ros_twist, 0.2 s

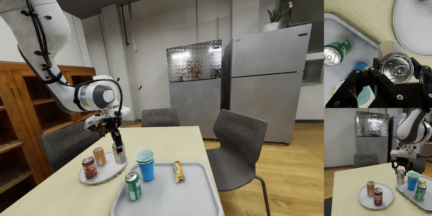R 524 89 173, 1 0 -100, 67 74 1, 59. Camera 87 -302 482, 92 30 -24, 29 -95 -10

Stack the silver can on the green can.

twist: {linear: {x: -0.042, y: -0.071, z: 0.040}, angular: {x: -0.02, y: 0.02, z: 0.12}}
gripper: {position: 0.019}
